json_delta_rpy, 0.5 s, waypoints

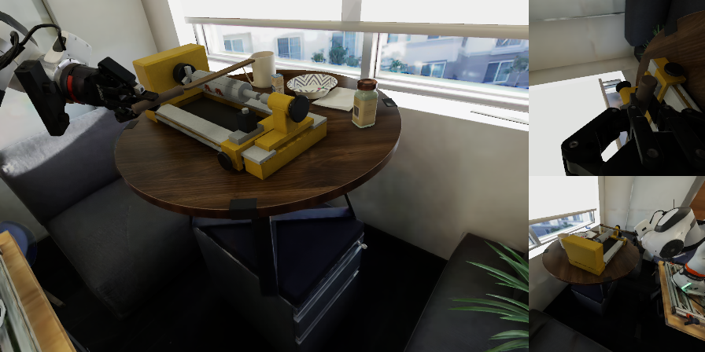R 448 -48 165, 45 -86 -23, 0 26 -96, 20. Camera 218 -588 370, 54 59 -60, 67 -73 -11

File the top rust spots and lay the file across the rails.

{"arm": {"position": {"x": -52.2, "y": 2.9, "z": -26.1}, "rotation": {"roll": 0.1, "pitch": -0.3, "yaw": 0.1}, "grip": 0.00}}
